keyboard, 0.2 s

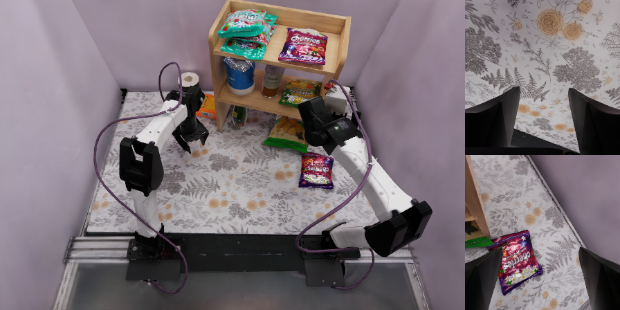R 324 668 489, 61 45 65, 79 -32 -52, 89. L -158 830 537, -11 99 12, 79 1 61, 58. Camera 951, -1 86 51, 100 2 0

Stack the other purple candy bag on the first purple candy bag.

R> d6 f18 s5 e5 j6 L> x1
